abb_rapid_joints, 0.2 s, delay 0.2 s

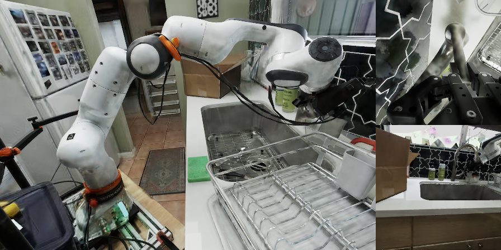R joints -33 36 -12 -76 62 125 -136, 704 -443 389, 72 21 -67, -66 51 -55, 18. Camera -113 -626 683, 60 67 -44, 70 -70 -11
MoveAbsJ [-32.7,36.1,-11.8,-75.8,62.1,124.6,-136.5], vmax, fine, tool0;
g_MoveTo 18.4;

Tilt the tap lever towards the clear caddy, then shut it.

MoveAbsJ [-41.4,44.5,-7.7,-63.7,65.9,110.9,-138.2], vmax, fine, tool0;
g_MoveTo 0.1;
